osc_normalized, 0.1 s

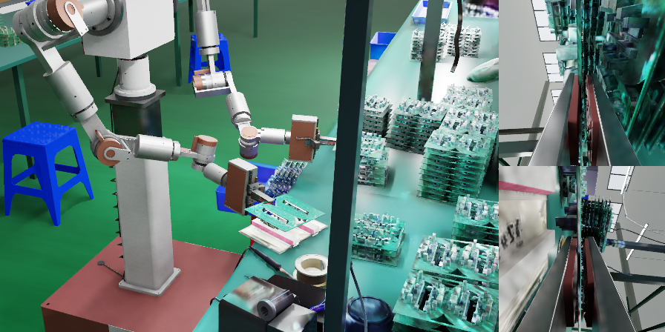R 542 -194 70, 92 -40 -6, 9 5 99, 4. L 645 197 122, 96 27 -6, -6 0 -100, 3. Base. Camera 1070 -1701 918, -33 85 -42, 93 36 0

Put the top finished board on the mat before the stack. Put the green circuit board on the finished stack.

[0.001, -0.072, 0.068, -0.114, 0.054, 0.014, 1.00, -0.094, -0.116, -0.002, 0.001, 0.002, -0.046, 1.00, 0.000, 0.000, 0.000]
